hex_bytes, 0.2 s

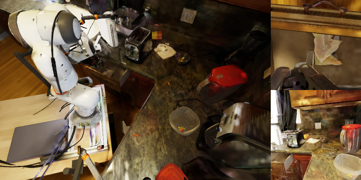R -304 867 754, 16 99 3, -89 13 44, 68. Camera 1067, 0 85 52, 100 0 0

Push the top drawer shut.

8178087FA80A7F080D3A7
